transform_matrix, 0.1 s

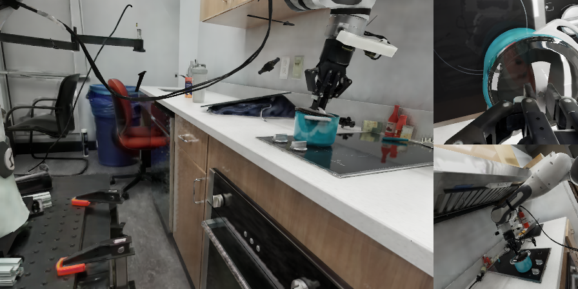R 729 52 102, -13 9 -99, -98 16 14, 18. Camera 204 -479 170, 39 88 -27, 92 -38 6
matrix: -0.172 -0.976 -0.131 0.729 -0.983 0.161 0.093 0.052 -0.070 0.145 -0.987 0.102; gripper: 0.018

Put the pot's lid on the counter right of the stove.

matrix: -0.171 -0.977 -0.128 0.726 -0.983 0.161 0.087 0.052 -0.065 0.141 -0.988 0.102; gripper: 0.000
